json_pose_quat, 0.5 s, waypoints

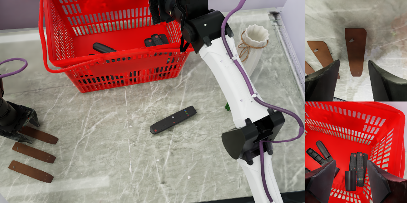R 609 -28 282, 85 38 -37, 42 -91 2, 56. L 331 389 18, -3 -1 -100, 94 -35 -2, 54. Camera 14 0 870, 44 0 -90, -1 -100 0
{"right": {"position": [0.609, -0.028, 0.282], "rotation": [0.114, -0.807, -0.181, -0.550], "gripper": 0.056}, "left": {"position": [0.331, 0.389, 0.018], "rotation": [0.004, -0.822, -0.569, 0.014], "gripper": 0.054}}

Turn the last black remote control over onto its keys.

{"right": {"position": [0.537, -0.057, 0.290], "rotation": [0.052, -0.822, -0.294, -0.485]}, "left": {"position": [0.311, 0.310, 0.108], "rotation": [-0.095, -0.852, -0.506, -0.089]}}
